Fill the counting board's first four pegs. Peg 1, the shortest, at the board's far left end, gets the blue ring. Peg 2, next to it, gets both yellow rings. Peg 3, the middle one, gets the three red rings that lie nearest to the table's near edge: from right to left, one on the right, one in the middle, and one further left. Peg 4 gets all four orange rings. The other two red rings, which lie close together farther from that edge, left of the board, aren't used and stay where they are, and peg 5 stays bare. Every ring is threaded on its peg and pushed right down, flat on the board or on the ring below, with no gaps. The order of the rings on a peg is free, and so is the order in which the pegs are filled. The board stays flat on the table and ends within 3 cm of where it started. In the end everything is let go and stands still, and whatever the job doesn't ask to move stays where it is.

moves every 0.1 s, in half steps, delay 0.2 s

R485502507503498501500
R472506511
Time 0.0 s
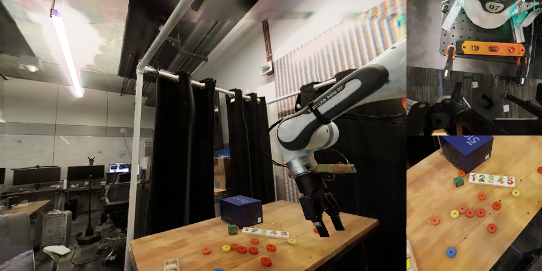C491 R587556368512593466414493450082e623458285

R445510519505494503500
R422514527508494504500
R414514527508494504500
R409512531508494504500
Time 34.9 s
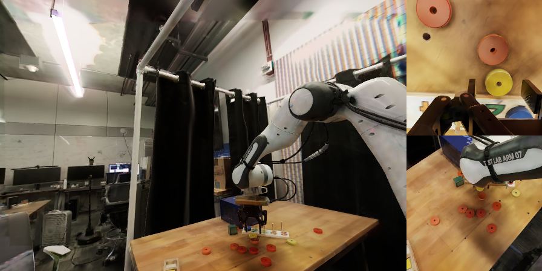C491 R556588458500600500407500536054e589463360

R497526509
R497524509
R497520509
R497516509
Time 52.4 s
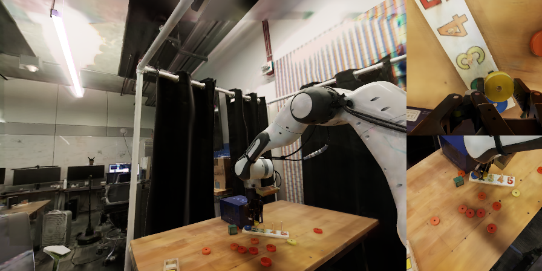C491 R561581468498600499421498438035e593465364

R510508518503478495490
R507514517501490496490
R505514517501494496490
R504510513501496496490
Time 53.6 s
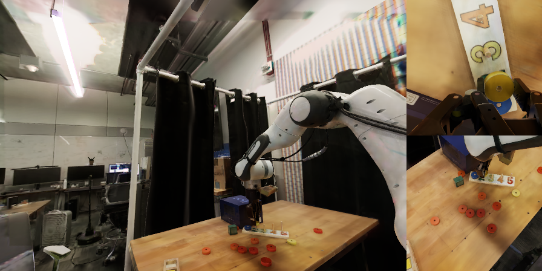C491 R563583471499600499435499424035e594467367

hold
hold
R497506505
R498512507
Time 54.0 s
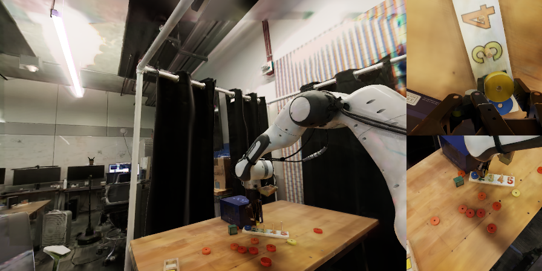C491 R563583471500600500434500425035e594467367

R498510507
R497508505
R499504504
hold
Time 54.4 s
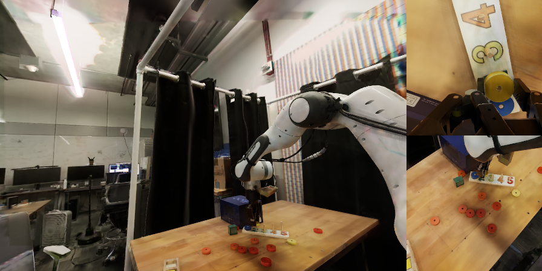C491 R563584471500600499434500425035e593467367

hold
hold
hold
hold
hold
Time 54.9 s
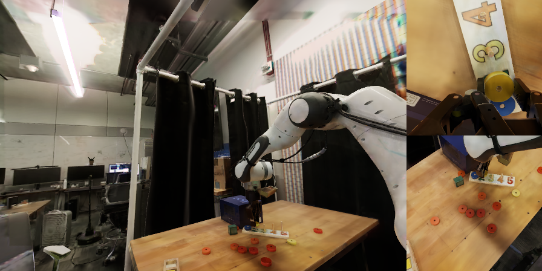C491 R563584472500600500434500425035e593468368

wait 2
R499504498
R499508498
R499512498
R499514498
R499518496
R500524494
R500528494
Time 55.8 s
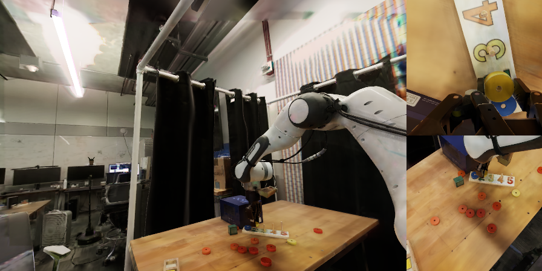C491 R563585472500600500434500425035e593468368

R500534494
R500540494
R500544492
R500544492
R500544492
R500544492
R500544492
R500544492
R500544492
R500544492
R500544492
R500544492
R500544492
R500544492
R500544492
R500544492
R500500500
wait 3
R500496500
R500492500
R501488496
R503486491
R503488491
R503488489
R503488489
R503488489
R503488489
R503488489
R503488489
R503488491
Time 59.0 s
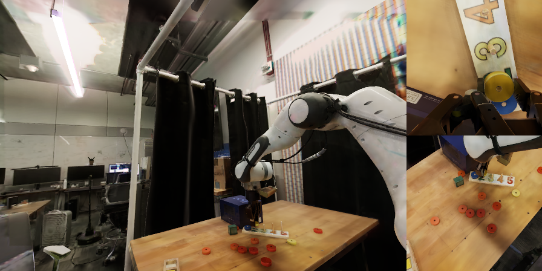C491 R563584473500600501434501425035e593468368

R502492493
R503496495
R501502496
R501504496
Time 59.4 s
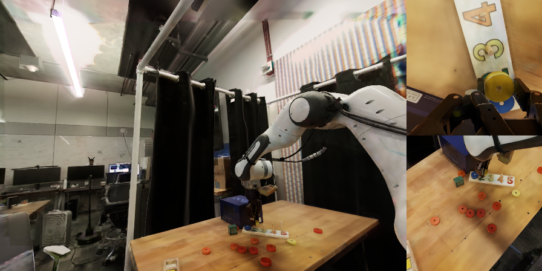C491 R563582472500600500434500425035e593467367

R501504496
R501504497
hold
hold
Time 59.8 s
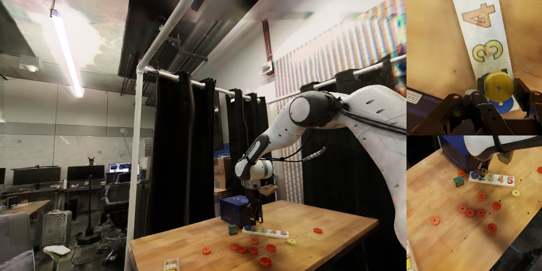C491 R563583472500600500434500425035e594467367

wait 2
R499506504
R497510505
R498510507
R498510507
R496508508
R497508509
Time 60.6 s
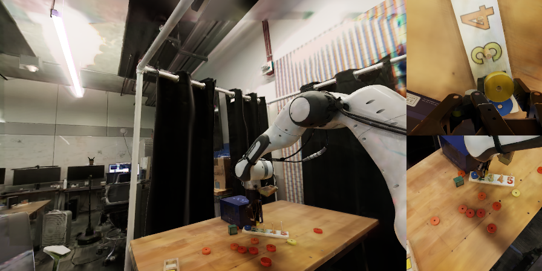C491 R563583471500600499434500425035e594467367

R497508509
R497508509
R497508509
R498508507
R497508505
R497506505
R499502504
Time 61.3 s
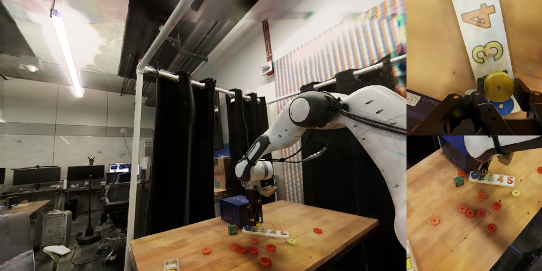C491 R563584472500600500434500425035e593467367

hold
R499496503
R499496503
R499496503
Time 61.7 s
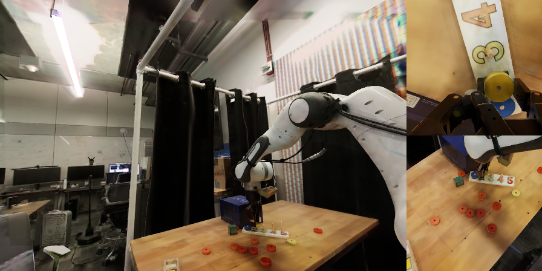C491 R563585472500600500434500425035e593468368

R499496503
hold
hold
hold
hold
hold
R502498493
R503496489
R503496489
R503496489
R502498493
R501502496
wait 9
R500504500
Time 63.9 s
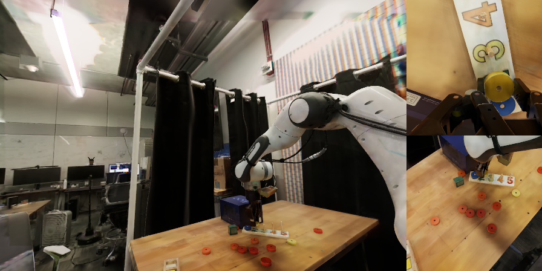C491 R563584472500600500434500425035e593468368

R500506500
R500510500
R498512501
R498516501
R498518501
R498518501
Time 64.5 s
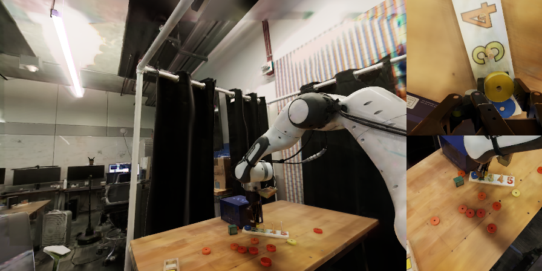C491 R563585472500600499434500425035e593468368

R499520503
R499522503
R497520505
R498516507
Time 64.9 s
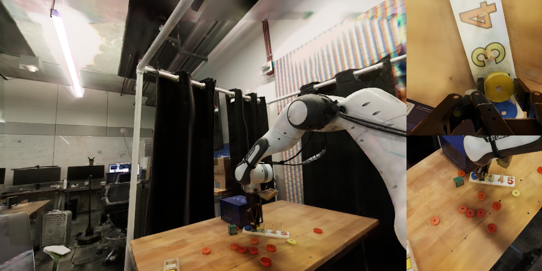C491 R563588471501600498434499425035e593469369

R498510507
R498504507
R498502507
R498502507
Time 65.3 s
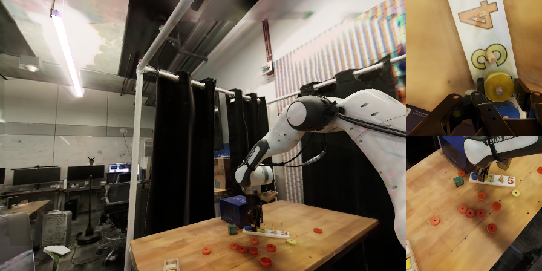C491 R563590470501600498434499425035e593469370

R498502507
R499502504
hold
hold
hold
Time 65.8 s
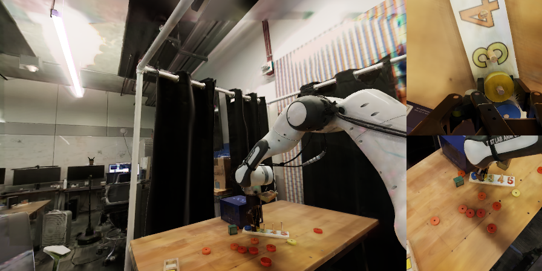C491 R563590471500600500434500425035e593469369

hold
hold
hold
hold
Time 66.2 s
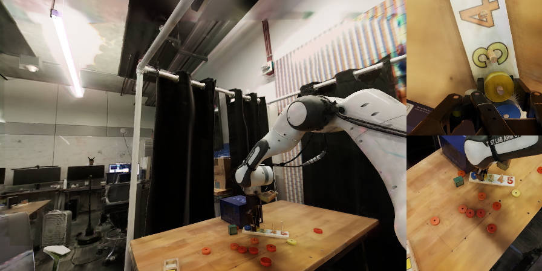C491 R563590472500600500434500425035e593469369

hold
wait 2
R501502497497500499519
R501502497497500499519
R501502497497500499520
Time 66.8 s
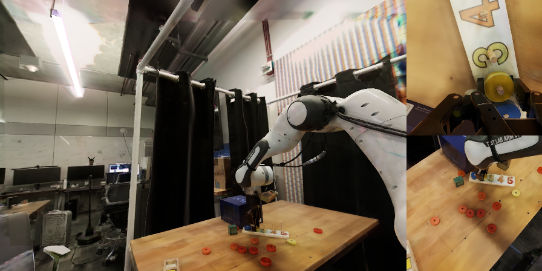C491 R563590472500600501434500425035e593469369

R501500502498500501512
R497496505
R498494507
R498494507
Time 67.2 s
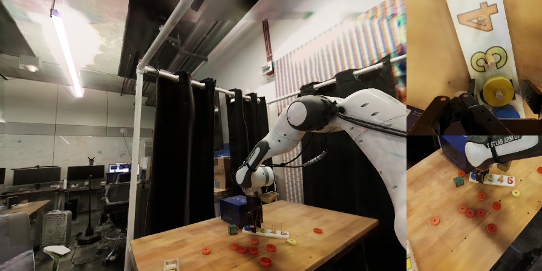C491 R563591471500600500434500425055e593469369

R498494507
R498494507
R497494505
R497496505
hold
R500486500
